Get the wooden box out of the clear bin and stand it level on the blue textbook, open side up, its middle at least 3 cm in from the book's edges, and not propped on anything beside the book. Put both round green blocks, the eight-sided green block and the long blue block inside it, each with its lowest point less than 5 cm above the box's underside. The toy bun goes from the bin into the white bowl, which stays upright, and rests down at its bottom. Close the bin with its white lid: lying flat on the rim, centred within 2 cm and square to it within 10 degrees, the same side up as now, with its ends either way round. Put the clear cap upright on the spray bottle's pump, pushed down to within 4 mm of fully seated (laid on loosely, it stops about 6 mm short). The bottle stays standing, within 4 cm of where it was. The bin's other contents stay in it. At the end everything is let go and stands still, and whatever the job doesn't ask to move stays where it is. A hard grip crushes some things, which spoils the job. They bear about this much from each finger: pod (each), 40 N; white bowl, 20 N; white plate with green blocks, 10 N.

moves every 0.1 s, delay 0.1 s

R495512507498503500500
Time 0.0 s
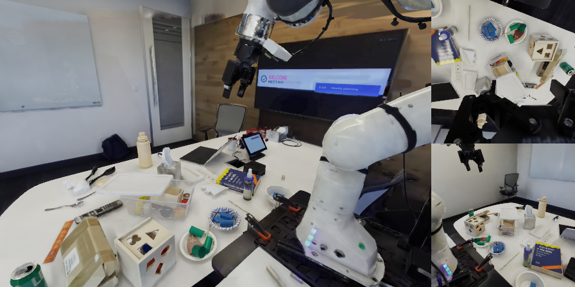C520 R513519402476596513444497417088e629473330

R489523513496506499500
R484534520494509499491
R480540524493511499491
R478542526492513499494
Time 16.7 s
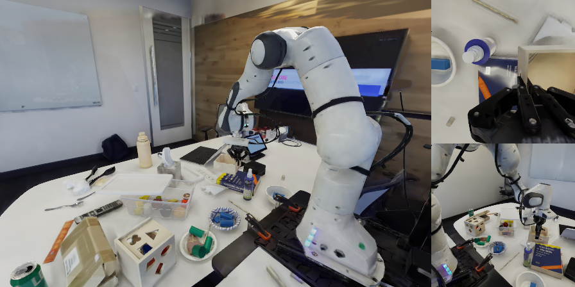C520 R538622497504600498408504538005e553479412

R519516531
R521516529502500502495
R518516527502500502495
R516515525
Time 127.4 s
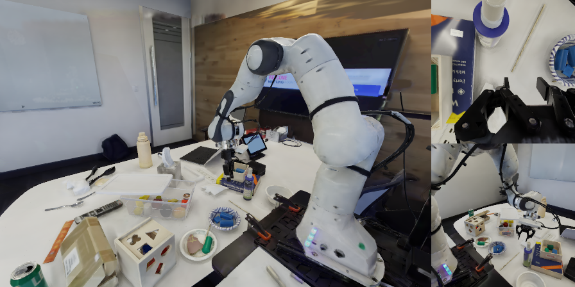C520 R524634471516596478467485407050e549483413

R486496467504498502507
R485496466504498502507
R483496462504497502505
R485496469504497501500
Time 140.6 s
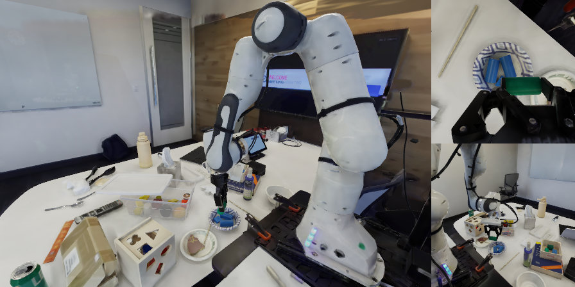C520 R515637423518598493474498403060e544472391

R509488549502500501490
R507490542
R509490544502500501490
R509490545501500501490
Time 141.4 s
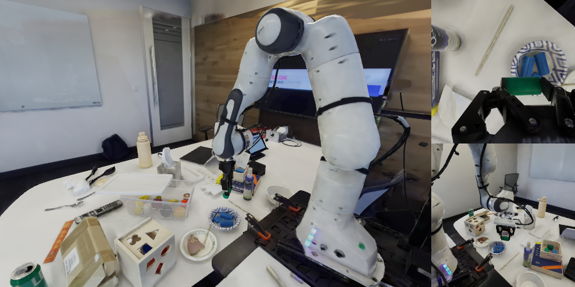C520 R521632446513599495470499404060e550471399

R510492549501501501490
R508494542
R509495544501501500490
R509497545501501500490
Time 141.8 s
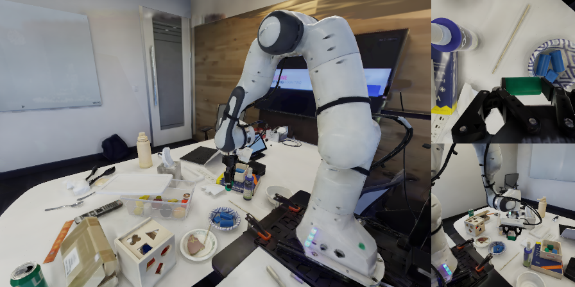C520 R525630457510599496469500405060e554471402

R509498549501501501490
R507500542
R508502544500501500490
R507502546499502501490
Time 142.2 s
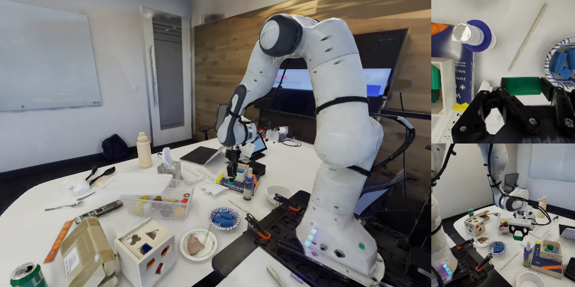C520 R529628468509600498468501405060e556472406

R507502550500502501490
R505503543
R505503544500502501490
R505504545
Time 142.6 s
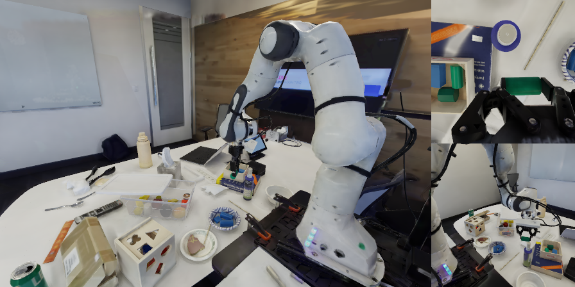C520 R533626480507600499465501406060e558475410

R505503550499502502490
R503504542
R504505544499502502490
R505505546500502502490
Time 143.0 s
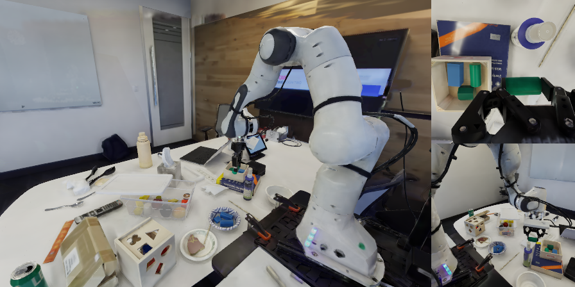C520 R536626492505600499463501407060e560478415

R505505550
R503505543499501502490
R503506543499501502490
R502507541499501502490
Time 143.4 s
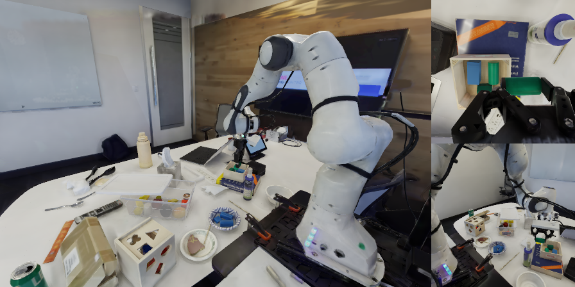C520 R539625503503600500461501408060e562481420

R502507539499501502490
R501507536
R500507531499501501490
R497506523
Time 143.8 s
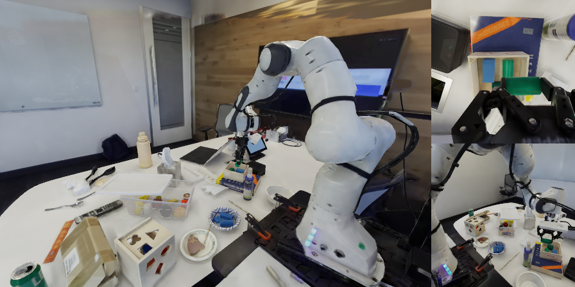C520 R542625512501600500460500408060e563485423

R496506520
R496506517499500501490
R497506517
R498506517
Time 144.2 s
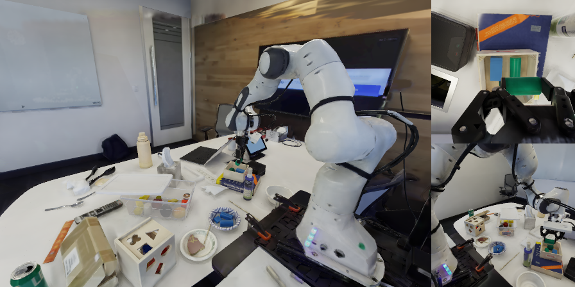C520 R542625516501600500459500409060e564487425

R498505516499500501490
R498505516
R497505515
R496506512
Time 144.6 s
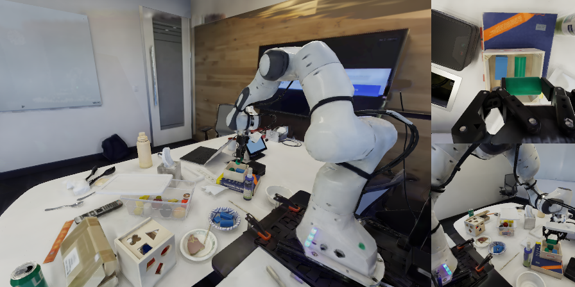C520 R543625519500600500459500409060e564489427

R495506509
R495506507
R495506506
R495505506
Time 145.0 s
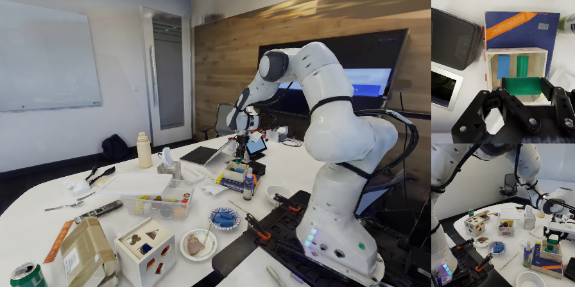C520 R543625520500600500459500409060e564490427

R495505506
R496505505
R497504504
R499503502
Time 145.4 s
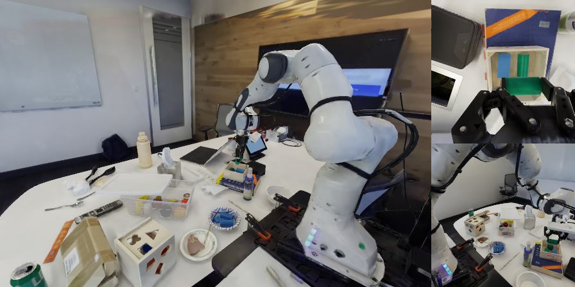C520 R542626521500600499459499409060e564491428

hold
hold
R500498499
R500498499
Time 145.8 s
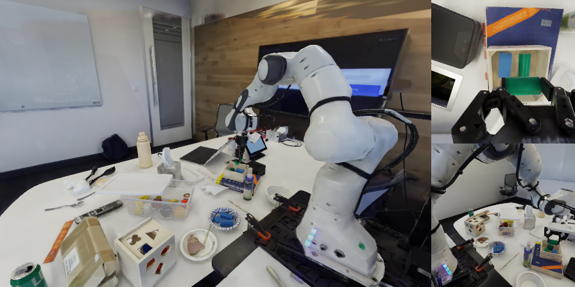C520 R542627522500600499459499409060e564492429

R500498499
R500498498
R500498498
R500498498
R501498498
R501498498
R501498498
R501498498
R501498498
R501498498
R501499498
R501500498
R501500498
R501500498
hold
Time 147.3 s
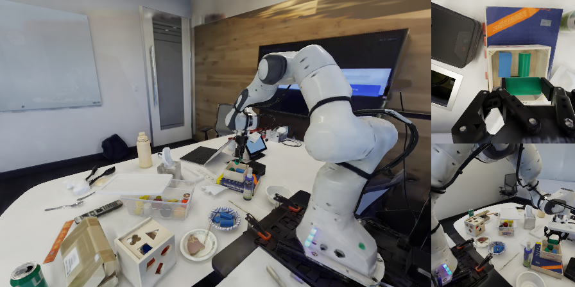C520 R542626521500600499459499409060e564492429

hold
hold
hold
hold
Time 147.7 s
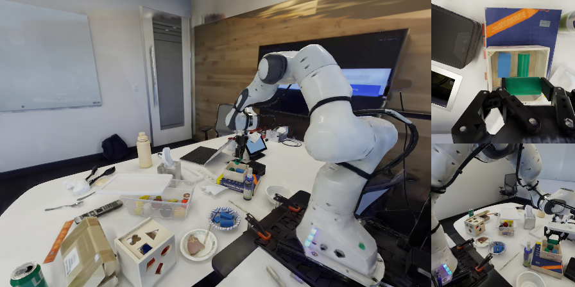C520 R542626521500600499459499409060e564491428

hold
R504512499
R508521497
R508522498
R507527500502499500490
R503528503
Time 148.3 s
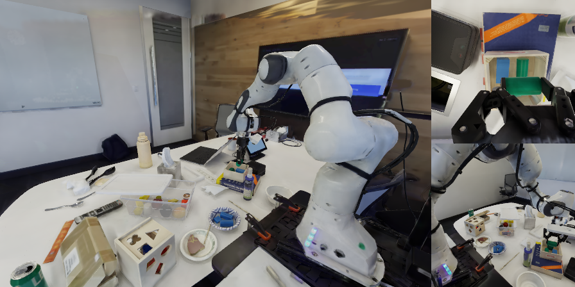C520 R545630519501600498459498409060e564492429

R500528504
R499526505
R499522506
R498520507
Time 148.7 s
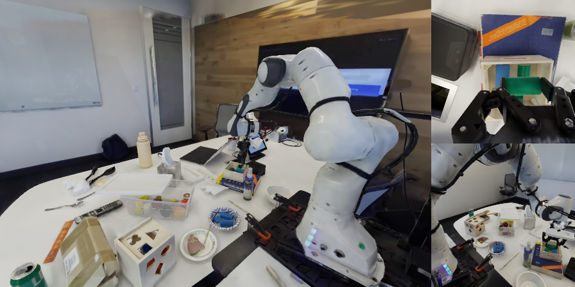C520 R546635518501600498460499408060e564494430

R497518508
R497518509
R496518509
R496517510
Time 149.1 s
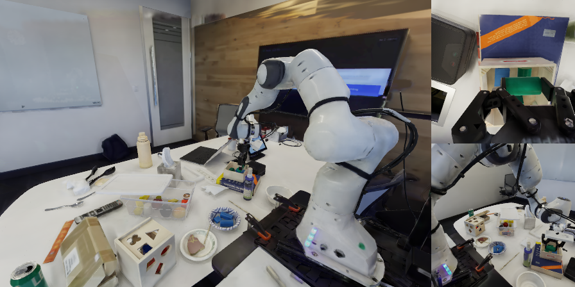C520 R546638517501600498460499408060e564496431

R496515510
R496512511
R496510512
R496509512
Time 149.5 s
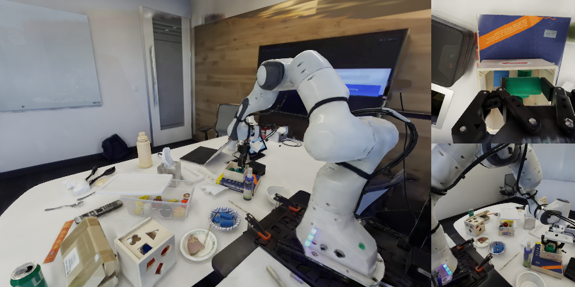C520 R546640517501600498460499408060e564497432

R495509512
R496509510
R497507507
R499504504
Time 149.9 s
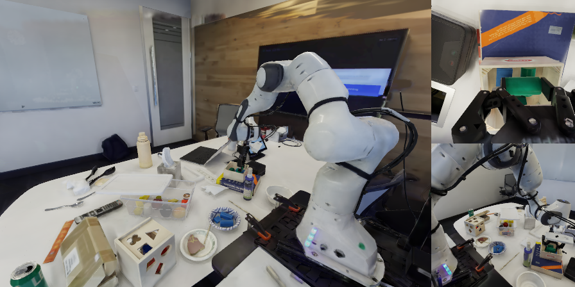C520 R545642519500600500460500408060e564499433

R499501502
hold
R500498499
R501498498
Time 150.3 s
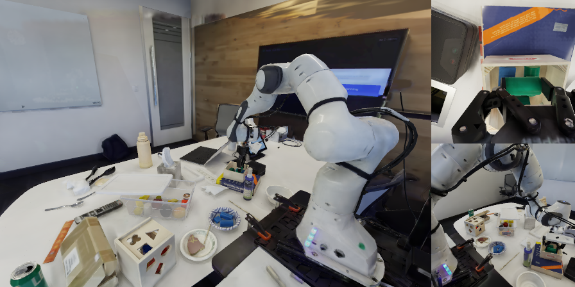C520 R545642520500600500460500408060e564500433

R501499498
R501499498
R501499498
R500499498
R500499498
R500499498
R500499498
R500499498
R500499498
R501499498
R501499498
R501499498
R501499498
R501499498499500500514
R501499498499500500509
R501498498500500500509
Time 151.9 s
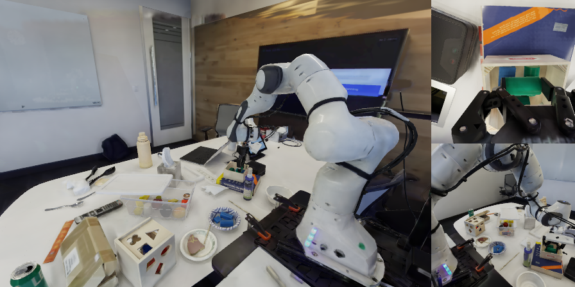C520 R545642520500600500460500408066e564500433

R500498499
R500498499
hold
hold
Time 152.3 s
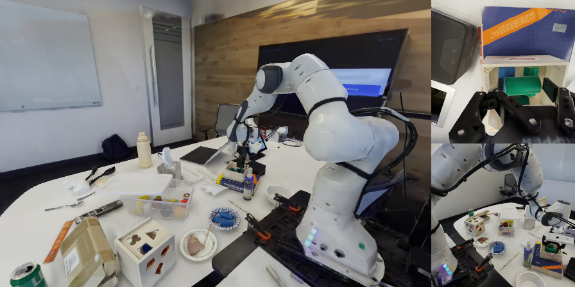C520 R545642520500600500460500408068e564500433

hold
hold
hold
hold
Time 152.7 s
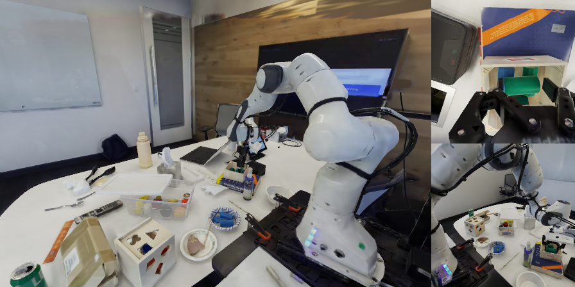C520 R545641520500600500460500408068e564498432

R500487501
R500473501
R491458493499497500500
R482448483497494500500
R472459472495491499490
R467475465495490498490
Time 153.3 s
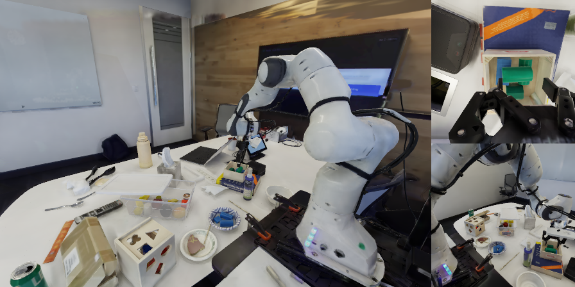C520 R541630518498600499463498407065e564493429

R465490462495489497493
R478500472496491497500
R480503474496491497493
R480503475496490496493
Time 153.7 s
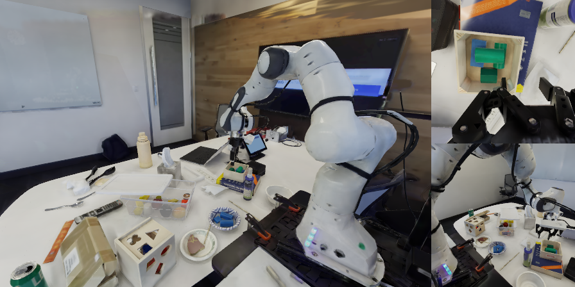C520 R530627508497600494472494404056e561488425

R475501473496489496495
R480499480497491496500
R478499478497490497493
R477499477496490497493
